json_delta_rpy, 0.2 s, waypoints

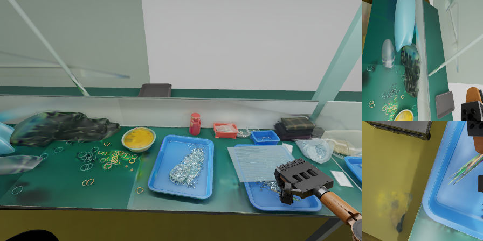R 525 -457 842, -10 -6 -99, -90 43 7, 12, tips -96 -82 141, -84 -97 138, -55 -105 135, -38 -90 41, -19 -109 33. L 792 655 1558, 58 5 -81, 63 60 49, 49, tips -96 74 149, -102 123 152, -77 141 150, -38 91 41, -19 109 34. Base. Camera 93 2 1549, 81 0 -59, 0 -100 0

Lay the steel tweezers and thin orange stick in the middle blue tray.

{"right": {"position": {"x": -0.1, "y": 0.2, "z": -14.4}, "grip": 0.07, "thumb": {"thumb_x": -0.1, "thumb_y": 0.3, "thumb_z": 0.4}, "index": {"index_x": -0.2, "index_y": -0.3, "index_z": 0.1}, "middle": {"middle_x": 0.2, "middle_y": 0.3, "middle_z": -0.1}, "ring": {"ring_x": 0.0, "ring_y": -0.3, "ring_z": 0.5}, "little": {"little_x": 0.0, "little_y": -0.2, "little_z": 0.4}}, "left": {"position": {"x": -0.1, "y": -0.1, "z": -0.2}, "thumb": {"thumb_x": -0.5, "thumb_y": -0.6, "thumb_z": 0.6}, "index": {"index_x": 0.4, "index_y": -0.5, "index_z": -0.1}, "middle": {"middle_x": 0.4, "middle_y": -0.6, "middle_z": -0.1}, "ring": {"ring_x": 0.3, "ring_y": -0.1, "ring_z": 0.8}, "little": {"little_x": -0.1, "little_y": 0.2, "little_z": 0.1}}}
